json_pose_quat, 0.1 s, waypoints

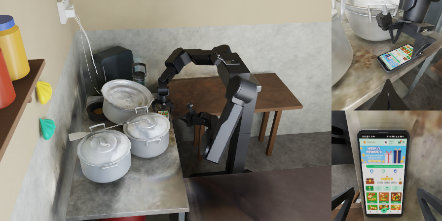R 377 -187 38, 1 16 -99, 100 -4 1, 99. L 277 -52 86, 78 -54 -31, -57 -82 0, 0. Camera 525 1575 1268, -8 -82 -56, -100 9 0
{"right": {"position": [0.377, -0.187, 0.038], "rotation": [0.054, -0.719, -0.690, -0.061], "gripper": 0.099}, "left": {"position": [0.277, -0.052, 0.086], "rotation": [0.175, 0.774, -0.240, 0.560], "gripper": 0.000}}

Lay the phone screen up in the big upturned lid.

{"right": {"position": [0.374, -0.180, 0.028], "rotation": [0.056, -0.713, -0.696, -0.062], "gripper": 0.100}, "left": {"position": [0.278, -0.052, 0.086], "rotation": [0.172, 0.775, -0.240, 0.559]}}
